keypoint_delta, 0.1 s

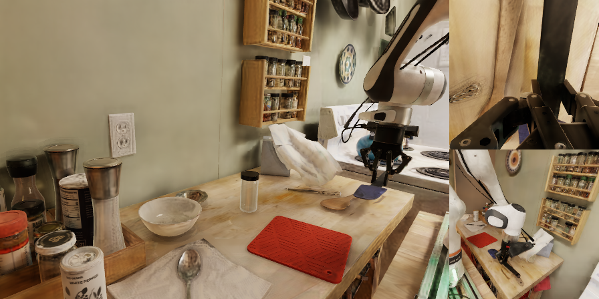R 472 265 771, -10 99 -11, 73 0 -69, 28. Camera 336, 1 23 97, 100 -3 0

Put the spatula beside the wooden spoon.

R518521499519499478479499517
